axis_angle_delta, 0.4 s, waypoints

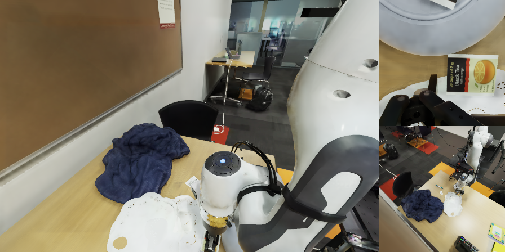R 518 133 30, -1 -1 -100, -1 100 -1, 81. Camera 513 365 604, 27 -79 -55, -95 -32 -1

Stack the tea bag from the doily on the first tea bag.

position: 0.3 0.2 -2.3; rotation: 0.44 -0.76 0.49 0.8; gripper: 8.0
